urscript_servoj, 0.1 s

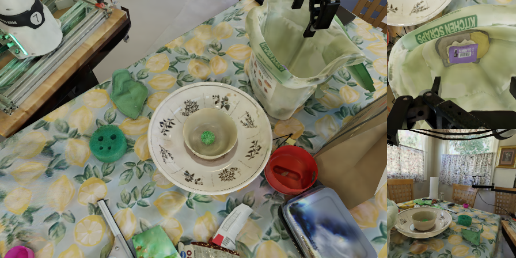R joints 11 45 10 -59 -8 104 -17, 732 218 272, 1 0 -100, -59 81 -1, 87. Camera 748 -330 702, -21 39 -89, 88 48 0
servoj([0.1882, 0.7818, 0.1746, -1.0270, -0.1366, 1.8155, -0.2921])
rq_move(2)

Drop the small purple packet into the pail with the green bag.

servoj([0.1897, 0.7990, 0.1752, -0.9987, -0.1353, 1.8012, -0.2938])
rq_move(1)
